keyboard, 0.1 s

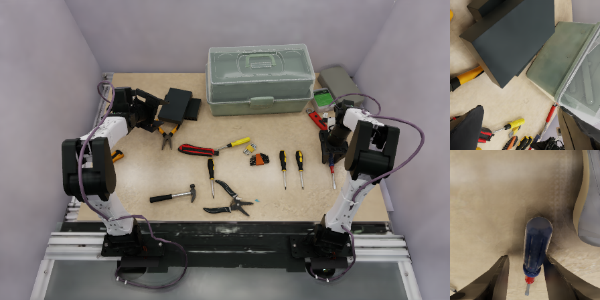R 412 957 481, 1 100 -1, 100 -1 -1, 36. L -229 846 621, 32 65 69, 33 -76 56, 82. Camera 975, 1 88 48, 100 -1 0

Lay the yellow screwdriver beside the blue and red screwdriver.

R> a7 r17 w1 e2
